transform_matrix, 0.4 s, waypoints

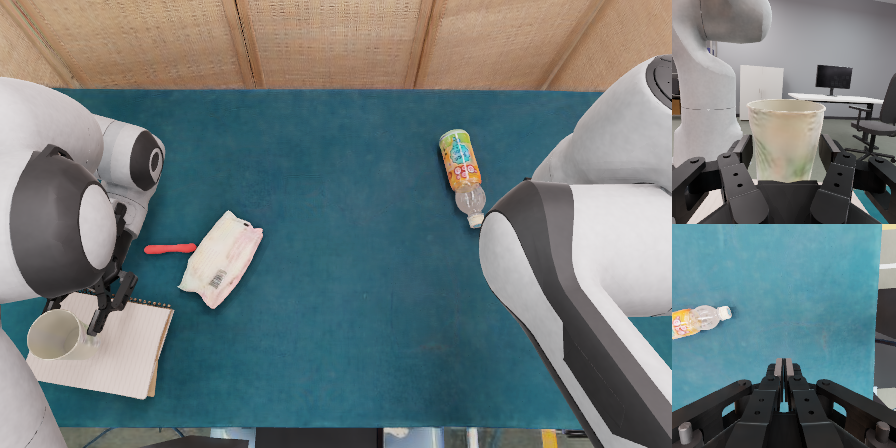R 381 -234 294, 0 0 -100, -100 1 0, 2. L 250 393 158, -99 9 6, 10 99 7, 60. Camera 169 -10 868, 36 2 -93, 8 -100 1
right matrix: -0.007 -1.000 0.005 0.381 -1.000 0.007 -0.004 -0.234 0.004 -0.005 -1.000 0.294; gripper: 0.002
left matrix: 0.050 0.097 -0.994 0.250 -0.071 0.993 0.093 0.393 0.996 0.066 0.057 0.158; gripper: 0.060

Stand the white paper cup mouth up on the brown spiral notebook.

right matrix: -0.007 -1.000 0.004 0.380 -1.000 0.007 -0.004 -0.235 0.004 -0.004 -1.000 0.294; gripper: 0.000
left matrix: 0.037 0.081 -0.996 0.255 -0.047 0.996 0.079 0.393 0.998 0.044 0.040 0.128
